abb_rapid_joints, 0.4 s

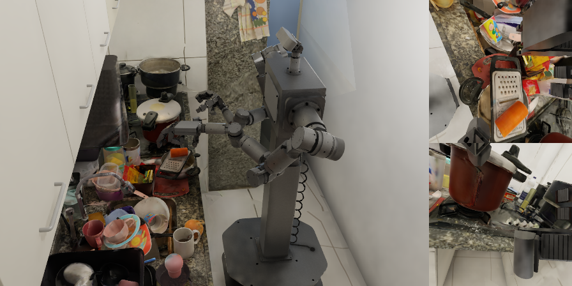R joints -111 104 -142 105 52 117 129, 361 -431 189, 94 -1 -33, 11 95 29, 124, tips -61 -28 152, -103 -170 146, -79 -190 142, -5 -90 64. L joints -112 -116 -37 65 -113 41 -58, 482 -54 205, -3 -6 -100, 99 11 -3, 120, tips -61 52 145, -91 185 128, -70 212 122, -11 105 32. Camera 497 1560 1316, -9 -82 -56, -99 11 0
T_ROB_R: MoveAbsJ [-110.8,104.4,-142.1,105.2,51.6,116.7,128.6], vmax, fine, tool0;
T_ROB_R: g_MoveTo 124.0;
T_ROB_R: Set_thumb [-60.5,-28.3,151.8];
T_ROB_R: Set_index [-102.8,-169.6,146.0];
T_ROB_R: Set_middle [-78.5,-190.1,142.1];
T_ROB_R: Set_ring [-5.5,-89.8,63.8];
T_ROB_L: MoveAbsJ [-111.9,-115.8,-37.3,65.5,-113.5,41.3,-58.2], vmax, fine, tool0;
T_ROB_L: g_MoveTo 119.6;
T_ROB_L: Set_thumb [-61.1,51.8,145.4];
T_ROB_L: Set_index [-90.6,185.4,128.0];
T_ROB_L: Set_middle [-69.6,212.5,122.3];
T_ROB_L: Set_ring [-11.3,105.1,32.1];

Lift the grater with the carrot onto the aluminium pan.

T_ROB_L: MoveAbsJ [-102.0,-97.9,-34.6,103.0,-131.7,50.0,-38.2], vmax, fine, tool0;
T_ROB_L: g_MoveTo 120.5;
T_ROB_L: Set_thumb [-60.3,52.5,145.0];
T_ROB_L: Set_index [-90.5,185.2,128.0];
T_ROB_L: Set_middle [-69.2,211.9,122.6];
T_ROB_L: Set_ring [-11.2,105.1,32.3];
